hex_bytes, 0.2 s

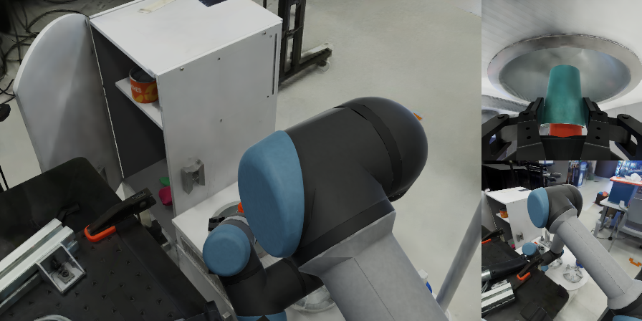R 12 883 712, 13 66 74, -99 0 17, 43. Camera 914, 0 70 71, 100 0 0

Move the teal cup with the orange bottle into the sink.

8787FB86C800800800F7E
